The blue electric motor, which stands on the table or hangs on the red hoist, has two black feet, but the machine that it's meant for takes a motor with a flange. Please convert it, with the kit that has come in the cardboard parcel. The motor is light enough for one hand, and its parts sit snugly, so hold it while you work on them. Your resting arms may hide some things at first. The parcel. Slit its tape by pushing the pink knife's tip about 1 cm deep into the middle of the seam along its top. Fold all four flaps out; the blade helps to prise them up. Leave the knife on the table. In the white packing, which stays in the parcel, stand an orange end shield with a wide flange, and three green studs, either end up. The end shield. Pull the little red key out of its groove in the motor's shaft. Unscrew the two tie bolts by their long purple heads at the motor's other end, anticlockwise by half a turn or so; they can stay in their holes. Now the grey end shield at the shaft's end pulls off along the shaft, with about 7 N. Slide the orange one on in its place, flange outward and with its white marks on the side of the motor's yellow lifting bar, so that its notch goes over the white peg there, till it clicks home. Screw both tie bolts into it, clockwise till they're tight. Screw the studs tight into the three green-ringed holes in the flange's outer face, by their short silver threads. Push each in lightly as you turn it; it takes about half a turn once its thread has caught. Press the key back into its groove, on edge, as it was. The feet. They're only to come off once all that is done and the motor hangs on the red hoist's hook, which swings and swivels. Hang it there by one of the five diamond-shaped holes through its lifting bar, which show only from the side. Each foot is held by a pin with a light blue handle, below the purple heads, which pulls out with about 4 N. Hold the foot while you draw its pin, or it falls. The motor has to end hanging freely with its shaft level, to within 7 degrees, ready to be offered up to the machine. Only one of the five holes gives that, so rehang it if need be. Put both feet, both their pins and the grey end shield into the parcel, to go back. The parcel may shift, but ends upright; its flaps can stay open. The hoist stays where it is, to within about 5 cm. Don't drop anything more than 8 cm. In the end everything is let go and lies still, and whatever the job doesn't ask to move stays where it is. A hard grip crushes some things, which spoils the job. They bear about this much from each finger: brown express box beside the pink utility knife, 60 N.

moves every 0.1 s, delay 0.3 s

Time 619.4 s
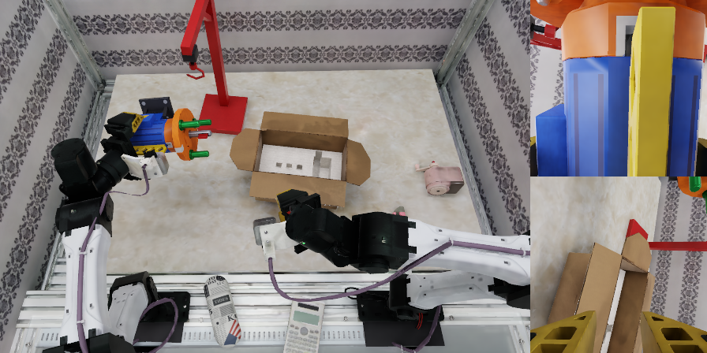C561 R505673330450556566486420558029 L432667371541525588516593466086

R535534490487501488506 L487517512493487494490
R542538489485501487500 L487517513492486493490
R535530492488501489500 L488513511494488494490
R535531492487501488507 L487512511495488494490
R536534492486501488507 L487511512495487494490
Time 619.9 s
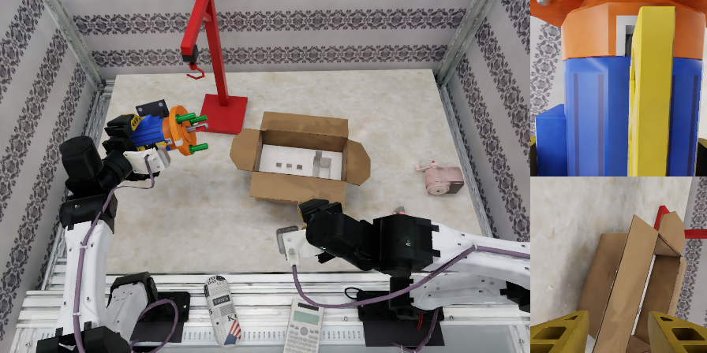C561 R517680326454568558481429568037 L430673374533533589528586458086

R541538492485502486500 L487511514495486493490
R533531492487500488500 L489507512497489495490
R532531492487498488506 L488506513497488495490
R534534493486498487506 L488504514497487495490
R540539493484498486500 L488505517496486494490
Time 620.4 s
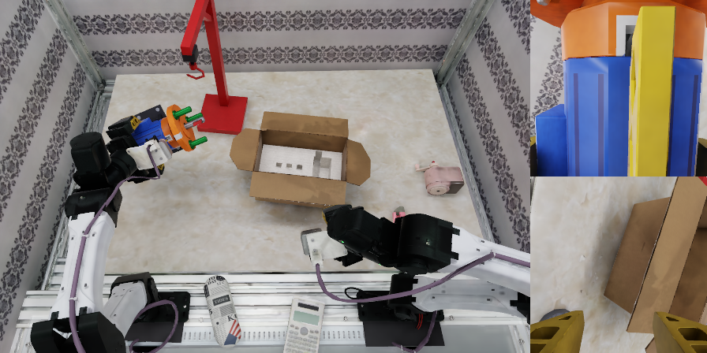C561 R531688324463578550479440577043 L427681376525542587540578451086

R530531491487496488500 L489499514499488495490
R528531492485495488500 L488495516500487495490
R528533494484494488500 L487491518501487495490
R534538497482496487500 L488492521500486494490
R532541497480495487500 L487492524499485494490
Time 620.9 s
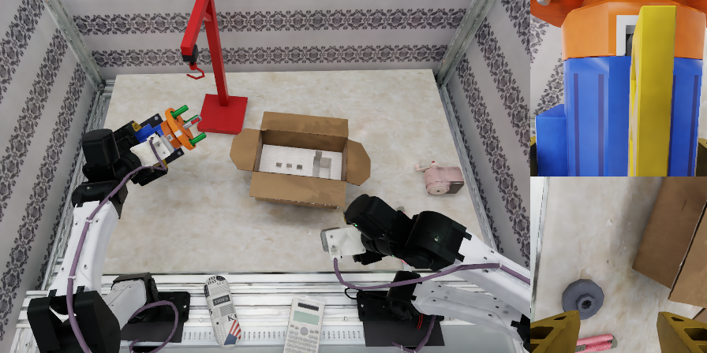C561 R543697325473587542479452585048 L425690379518553583551567446086

R527541499479493488500 L486492525499483494490
R522539500479492489500 L487490524500484494490
R517540505478492490500 L486493525498483493490
R512538511479493491500 L486496526497482493490
R507530511484494494500 L487494523498485494490
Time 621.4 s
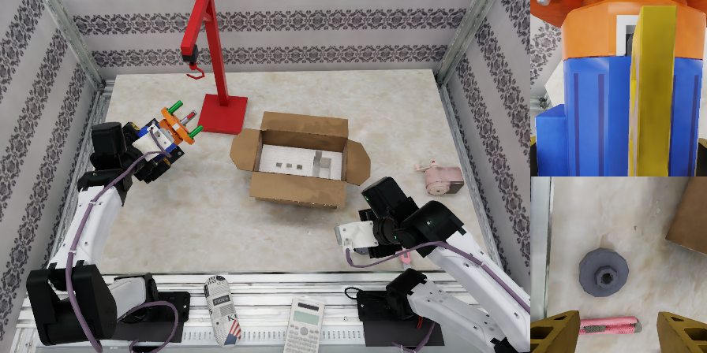C561 R556708328488595528480469593048 L423697383511562578564556447086

R503525510487495497500 L487497523497483494490
R502519509490496498500 L487500524495482493490
R501514504492497499500 L487504528493480492490
R500509500493497500500 L487507528492479491490
R500503498495497501500 L487509525490478491490
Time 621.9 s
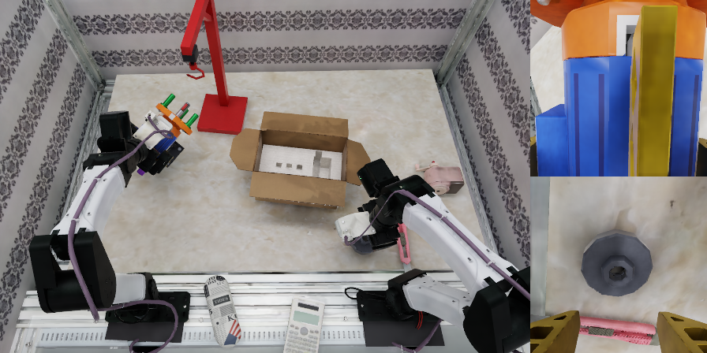C561 R561720334500600509476492597048 L421702389505571571577542453086

R500503497495498501500 L487510523489477491490
R500503496495498501500 L488511522488478491490
R500503496495499501500 L488513520488478491490
R500502496495499501500 L489513516487479492490
R499501496496499501500 L490513512487481493490
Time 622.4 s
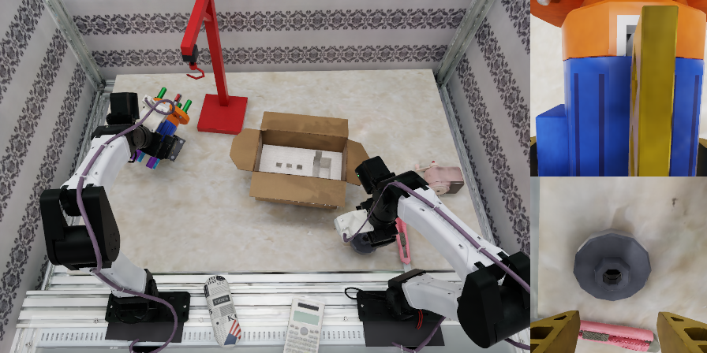C561 R561722335501600506474494596048 L419709399501581558591523466086

R499500497 L490510506489483495490
R499498497 L490508502490486496490
R500498498 L491507499490488497490
R501499498 L491506500490490498490
R502500497 L492506500491491498490
